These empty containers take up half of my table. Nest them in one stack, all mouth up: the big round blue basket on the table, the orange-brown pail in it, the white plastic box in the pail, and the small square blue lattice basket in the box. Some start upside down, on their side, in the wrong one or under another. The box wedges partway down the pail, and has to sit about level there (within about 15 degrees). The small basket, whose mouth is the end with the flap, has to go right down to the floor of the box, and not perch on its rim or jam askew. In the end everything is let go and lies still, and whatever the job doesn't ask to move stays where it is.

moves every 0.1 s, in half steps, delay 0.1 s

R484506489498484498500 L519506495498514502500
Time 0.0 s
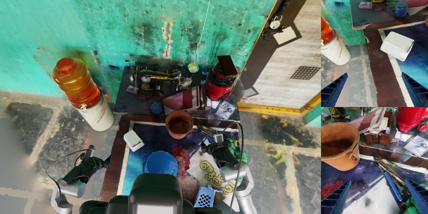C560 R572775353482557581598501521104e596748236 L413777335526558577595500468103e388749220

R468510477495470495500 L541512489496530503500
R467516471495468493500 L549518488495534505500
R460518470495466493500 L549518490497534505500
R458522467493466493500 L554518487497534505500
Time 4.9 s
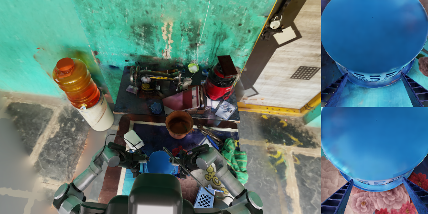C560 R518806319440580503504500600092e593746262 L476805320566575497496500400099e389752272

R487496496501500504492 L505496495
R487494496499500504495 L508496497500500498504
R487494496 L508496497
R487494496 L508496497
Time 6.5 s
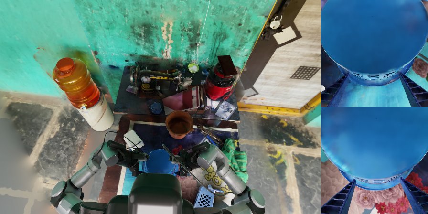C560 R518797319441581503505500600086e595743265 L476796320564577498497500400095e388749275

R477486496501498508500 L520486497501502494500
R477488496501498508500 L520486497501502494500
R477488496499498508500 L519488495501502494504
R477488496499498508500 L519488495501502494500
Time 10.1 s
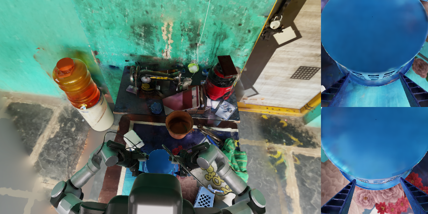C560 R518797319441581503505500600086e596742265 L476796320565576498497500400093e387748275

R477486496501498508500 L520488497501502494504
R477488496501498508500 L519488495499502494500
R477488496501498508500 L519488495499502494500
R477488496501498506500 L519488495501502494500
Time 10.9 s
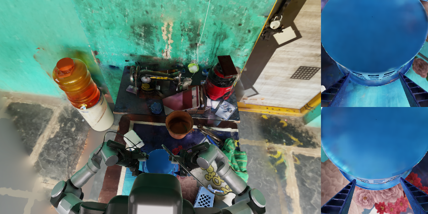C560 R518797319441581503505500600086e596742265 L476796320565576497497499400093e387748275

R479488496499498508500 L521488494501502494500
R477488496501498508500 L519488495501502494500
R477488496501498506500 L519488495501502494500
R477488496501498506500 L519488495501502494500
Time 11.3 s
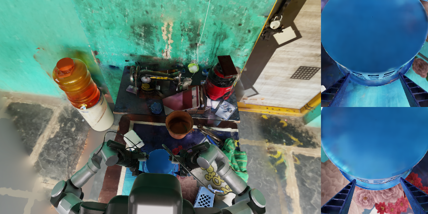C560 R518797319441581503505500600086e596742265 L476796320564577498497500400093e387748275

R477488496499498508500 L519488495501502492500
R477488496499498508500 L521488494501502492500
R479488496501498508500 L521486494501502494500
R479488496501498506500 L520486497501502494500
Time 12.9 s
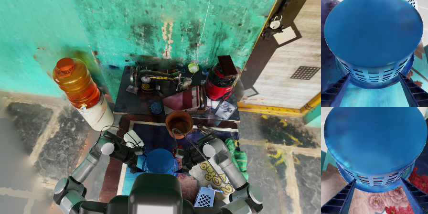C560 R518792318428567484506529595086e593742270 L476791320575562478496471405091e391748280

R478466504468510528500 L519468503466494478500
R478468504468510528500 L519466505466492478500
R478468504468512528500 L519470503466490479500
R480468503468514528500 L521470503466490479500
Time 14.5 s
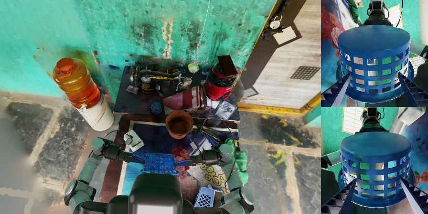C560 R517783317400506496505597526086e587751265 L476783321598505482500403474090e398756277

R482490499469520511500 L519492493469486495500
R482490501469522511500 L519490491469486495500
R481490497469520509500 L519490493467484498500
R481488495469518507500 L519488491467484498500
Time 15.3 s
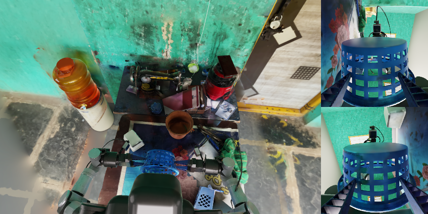C560 R517784318401503517502600493086e590753252 L476783322600503500503400507090e393758266

R481486495501496506500 L518488489501506494500
R483488495501496506500 L518488489501506494500
R483488495 L518488489501504496500
R481488495 L520488488501504496500
R481488495 L518488487501504496500
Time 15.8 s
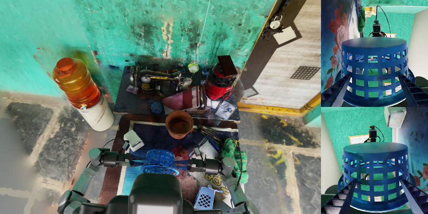C560 R517784318401503517502600493086e590753252 L476783322600503500503400507090e393758266

R481488495 L518488489501504494500
R481488495 L518488489501506494500
R481488495 L518488489501506494500
R481488495 L518488489499504496500
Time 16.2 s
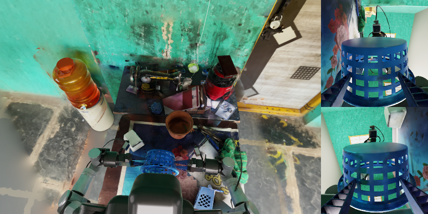C560 R517784318401503517502600493086e590753252 L476783322600503500503400506090e393758266

R483488495 L520488486499504496500
R483488493487506504500 L518488487487498496500
R483488493472516505500 L518490489471490499500
R482488489468518505500 L518488487468486502500
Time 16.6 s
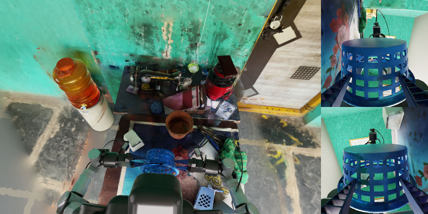C560 R517784318403505524501598482086e592751248 L476784323600505505504402518090e391757263

R482486489468516505500 L519486482470488503500
R484486489468516503500 L519486480470490503500
R484486489468516502500 L521486480468490503500
R483486487467516500500 L519486480466490506500
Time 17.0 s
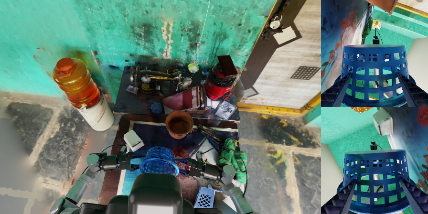C560 R517784318408513537496591459086e596747240 L476783324598513517505409541088e385754257

R482486487467514500500 L519486480469492507500
R481486485467512500500 L519488480469492509500
R481486485467512498500 L519488480469490511500
R481488485465512498500 L517492479469492511500
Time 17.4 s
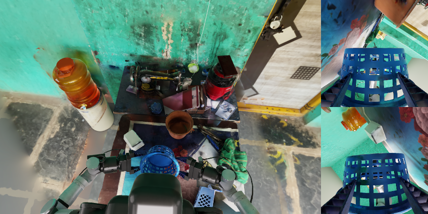C560 R517784319414527544493578438085e602738236 L476783324593527523508422562088e379746256

R481492483465510498500e526450512 L517496479468492512500e472456517
R482494487467508496500 L517498481468492514500
R482492491466508494500 L517494483470494513500
R480492489466508492500 L517494483470494515500
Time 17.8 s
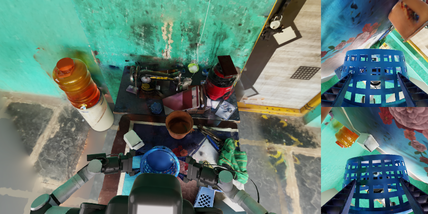C560 R517785318421544544489560421085e608725241 L476784323587544523509440579087e373735261

R480492489466506492500 L517496483469494518500
R482492491466504492500 L517496483469498518500
R482492491466504490500 L518494485471498517500
R483492493468502489500 L518496485471498517500
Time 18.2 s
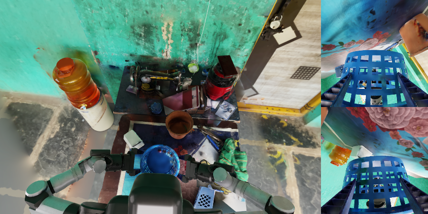C560 R517787317429561535487538408085e610710255 L476786323577561517510462592087e371723273

R483492495468502489500 L518496487471500517500
R481492497469500495500 L516496489469502509500
R482492501470496503500 L517496491468502503500
R484496503469496507500e490528524 L517498491465502500500
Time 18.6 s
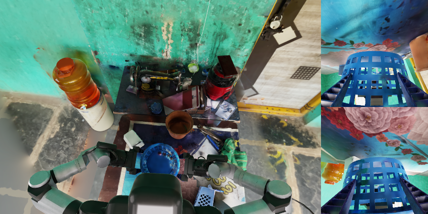C560 R517788316433572519486513402085e608702265 L476787322570572502511486598087e375721281

R485494505469498509500 L517496495467502500500e530530531
R483492505483500507500 L518494497481502497500
R485490507 L520488497495502495500
R484488503 L519488495499502494500
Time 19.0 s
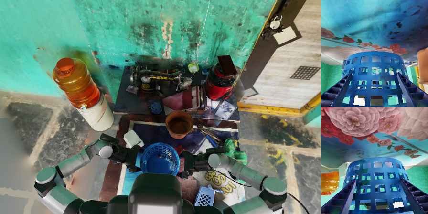C560 R517789316431572509487500401085e607705268 L476788322568573492512499599087e378724285

R484490501 L519488493497502494500
R484490503 L519488493497502494500
R484490503 L519488493499502494500
R484490501 L519488493499502494500
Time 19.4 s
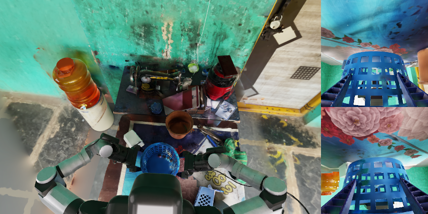C560 R517789316432572509487500401085e607706269 L476789322568573492512500599087e378725285

R484488501 L519488491499502494500
R484488501 L519488491499502494500
R484488501 L519488491499502494500
R484490501 L519488491499502494500
R484488501 L519488493499502494500
R484488501 L519488493499502494500
R484518501 L519518491499502494500
R484546501 L519544491499502494500
R484554499 L518552489
R484530501 L519528491
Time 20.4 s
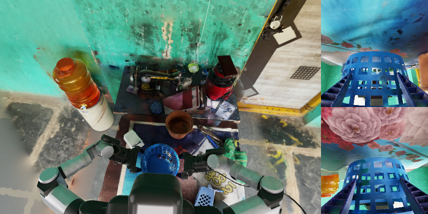C560 R517797316431572509487500401085e606710270 L476797322568573492512500599087e380728285

R484522501 L519522491
R484522501 L519522493
R484520499 L519522491
R484510501 L519512491
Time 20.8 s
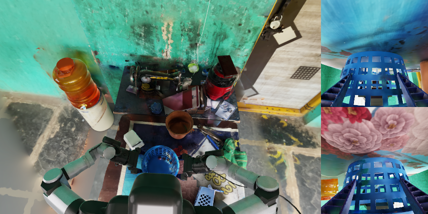C560 R517803316432572509487500401085e605715271 L476803322568572492512500599087e381732285

R484506501 L517508491
R482506501 L517506491
R482504501 L517506493
R484496503 L519500493
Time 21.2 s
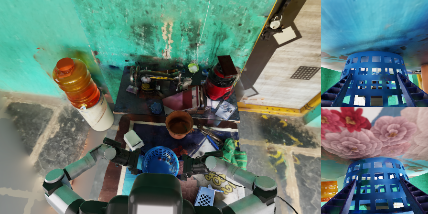C560 R517807316432572509487500401085e604717271 L476806322569572492512500599087e382733284

R484492503 L519494493
R488492500501500504518 L515492491499502496517
R492492499501500504518 L509492492499502496517
R496494499501500504511 L503494495499500496510
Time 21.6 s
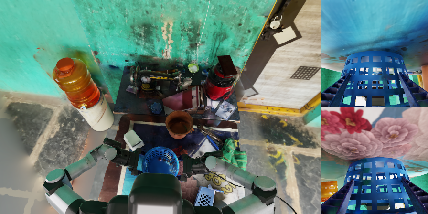C560 R517806316431572509487500401101e604718271 L477806321569572491513500599102e382734284

R502498500 L496498499
R506500501 L494500501
R505500503 L494500501
hold
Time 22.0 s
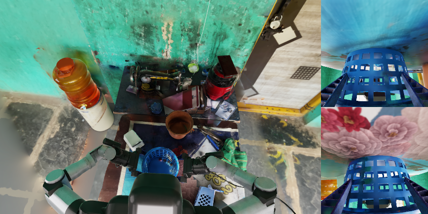C560 R517806316430571509487500401102e604718270 L476805321570571491512500599103e382734284

hold
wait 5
R526478498 L471480509503506506500
R552456497 L440462516506510511500
R556448505503498491500 L440458529513516516500
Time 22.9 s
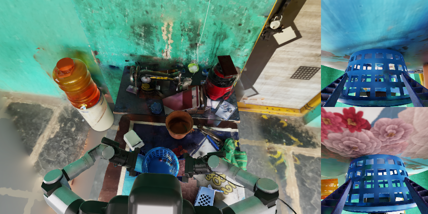C560 R522802316430571509487500401102e606714268 L470802322567574490516499599103e381731284

R546446508503498483500 L455468524514520520500
R526460508502498487500 L477480518509514515500
R522460510502498489500 L475482521509514517500
R527450516502498486500 L466480524512518522500
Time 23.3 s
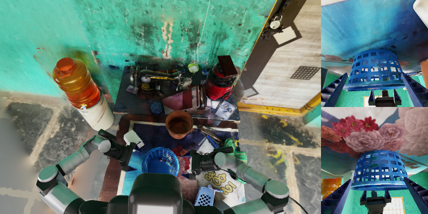C560 R530793317437577509488502401102e608704265 L462797326556582488529495596103e380723288

R521458517504498489500 L476480524511514516500
R514458522502498489494 L478482526509514517500
R517450529502498486494 L469482534510518521500
R513456530504498489488 L481482530509514515500
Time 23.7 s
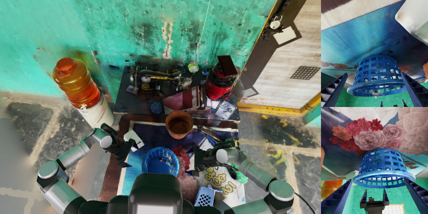C560 R534783322445583509489504401098e608698266 L456792332543590489541492591103e382719292

R510460533504500487488 L481486530509514517500
R509456543503500483488 L476486537512520520500
R503460538504498489488 L483486533511514514500
R499466543504498489488 L485490533509512517500
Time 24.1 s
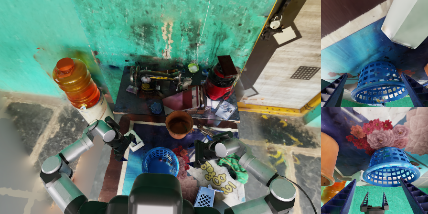C560 R536775329452587511490507401080e606694269 L453789338531595492551491585103e387715298

R501466553502500486488 L481490542512518522500
R496468545504498489488 L490488536509514515500
R494476548504498489488 L488492537509514515500
R492478558502500486488e470514552 L484496545512520520500
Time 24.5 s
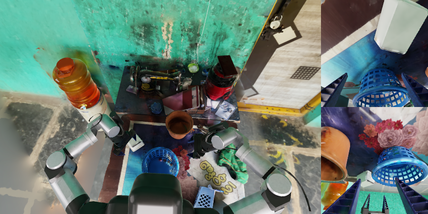C560 R537770338461591512491509401063e602694276 L449788346518598495562492578103e392714303

R492480548502500489488e477512541 L492494536509514517500e532502521
R488486549505500491488 L494500536509512515500e532506519
R491494552502500487492 L495502539509514517500
R486492549502498489500 L494502538509512517500
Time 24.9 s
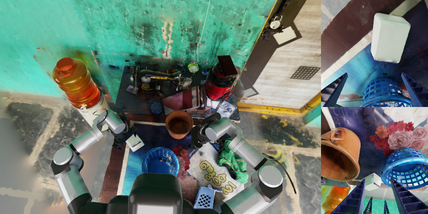C560 R535768348469594513493511401047e597696284 L447787354505600501571495570103e398713307

R495494529501500494500 L496502521504508510500
R496500521501500496500 L497506519503506506500
R494502523 L498510523503504508500
R492502524499500496500 L500510522503504508500
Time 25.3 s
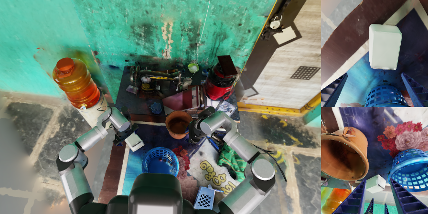C560 R533767354472595513493512401046e592696290 L447788359500600504575498566103e403713309

R496502521 L499508516503504506500
R497500517 L498506514503504504500
R498500513502500498500 L500506512
R496502511 L500506512503502504500
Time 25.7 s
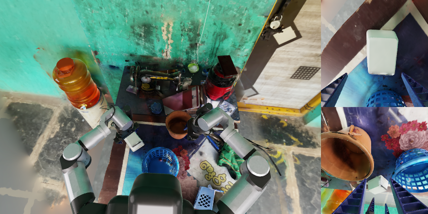C560 R533767357474595514493512401046e589697293 L447789361497600505577498564103e406714310

R496502511 L500506510
R498502511 L502504510503504504500
R498500511502500498500 L500504510
R497500507 L501502508
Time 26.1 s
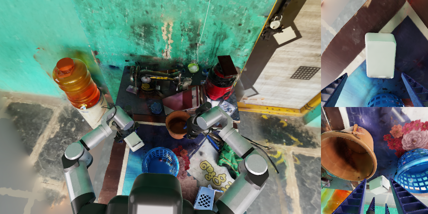C560 R532768360474596514493513401046e588697294 L447790363495600507578499562103e407714311

L499502504
hold
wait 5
R491530506
R483558509
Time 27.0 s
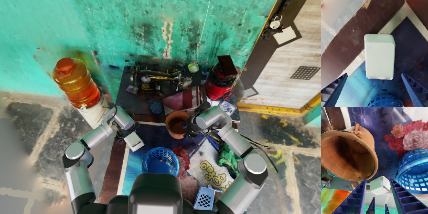C560 R531769361475596515494514401046e587698295 L447791364495600507578499562103e408714311

R481574505
R489548504
R487548506
R484558511
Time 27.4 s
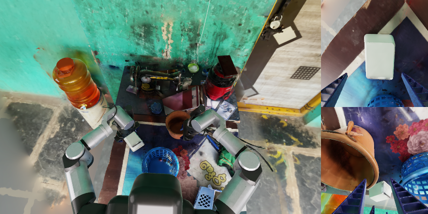C560 R528780362475596515493514401046e584704297 L447791364495600507578499562103e408714311

R487556504
R492536503
R493528505
R496518501500498500460
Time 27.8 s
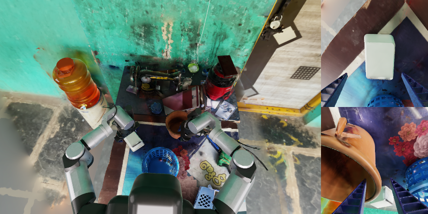C560 R525789363475596514493513401046e582707299 L447791364495600507578499562103e408714311

R500506500500498500460
R500500500500500500468
R500500500500500500487
R500500500500500500487
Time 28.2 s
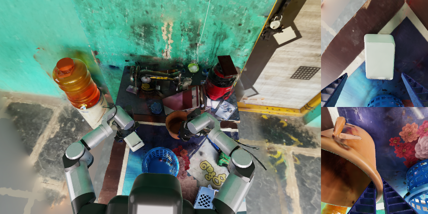C560 R526790363475596514494513401014e581707299 L447791364495600507578499562103e408714311

R500500500500500500487
R500458500
R500414500
R499386508e508462497
R499388506e504466497
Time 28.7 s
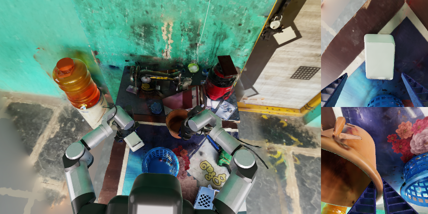C560 R526777363476596513494512401014e582703299 L447791364495600507578499562103e408714311

R499390504
R499388504
R499430506
R499474506
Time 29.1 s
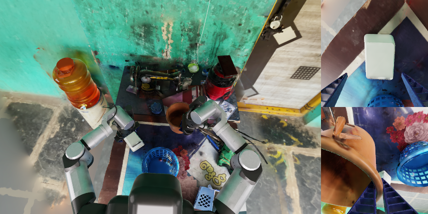C560 R526758363475596514494513401014e582696299 L447791364495600507578499562103e408714311

hold
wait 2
R495498495500496500490e500500500
R481494475500484500490e504496497
R464488443500466502490e509492492
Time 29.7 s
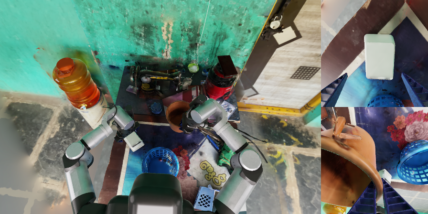C560 R524758361474596512499513401014e582695298 L447791364495600507578499562103e408714311

R453482417502452502490e516488487
R449482393504442499490e518486485
R450482375502436500490e519484482
R462488360502432500490e519484480
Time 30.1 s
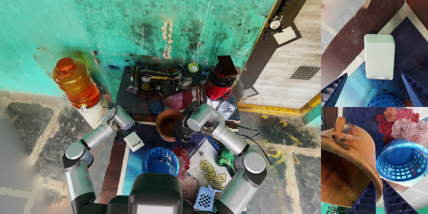C560 R515755340471596502537513408014e585693295 L447791364495600507578499562103e408714311

R476492360502434500490e521484480
R487496366500440498490e517486481
R498498385500448498490e514488485
R503498410500460498490e510490488
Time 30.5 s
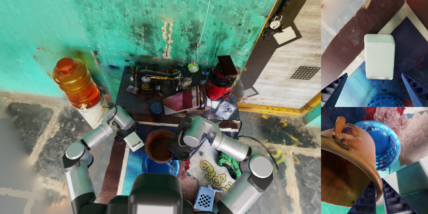C560 R512754313473596490572513432014e589690292 L447791364495600507578499562103e408714311

R503498447500476498490e507494493
R503498479500490500490e503496495
R501498496
hold
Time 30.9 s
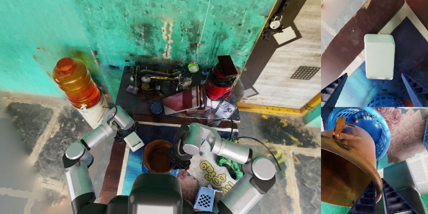C560 R512754306475596486579512439014e590689291 L447791364495600507578499562103e408714311

hold
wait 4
R500530498
R500560498502500500490
R503566493
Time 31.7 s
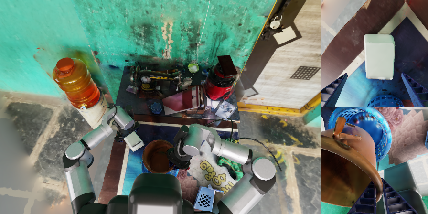C560 R512759306475596488579513440014e590691291 L447791364495600507578499562103e408714311

R501564492
R499570496
R501564494
R501564494
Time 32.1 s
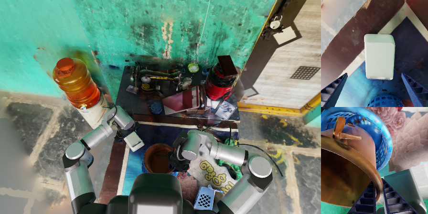C560 R512772306475596488579513440014e590697292 L447791364495600507578499562103e408714311

R499570496
R499566494
R499546496
R500534498
